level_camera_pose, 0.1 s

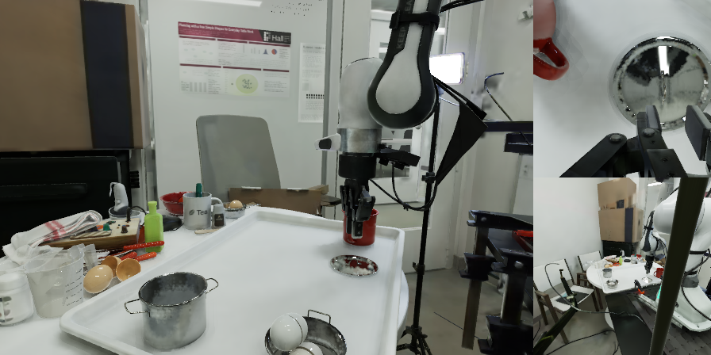R 187 225 645, 1 100 -1, 12 -1 -99, 26. Camera 309, 0 17 99, 100 0 0
R547556411501600499512499401026

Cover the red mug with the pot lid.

R547557410501600499520499402026
